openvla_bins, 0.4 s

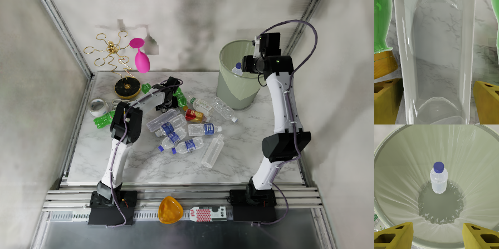R 272 -252 859, 1 -29 96, 100 3 0, 43. L -113 -102 1139, -8 13 99, 98 -18 10, 67. Camera 965, 1 -50 -87

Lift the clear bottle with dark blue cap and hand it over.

128 128 128 128 128 128 124 129 129 128 128 128 128 173
